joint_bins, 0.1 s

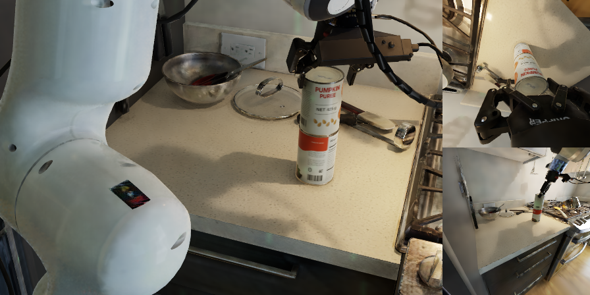R joints -24 14 13 -121 21 150 -58, 632 -104 203, 30 16 -94, -47 88 0, 88. Camera -367 -284 698, 79 30 -53, 35 -94 0

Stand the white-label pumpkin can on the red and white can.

127 122 127 127 128 122 128 255
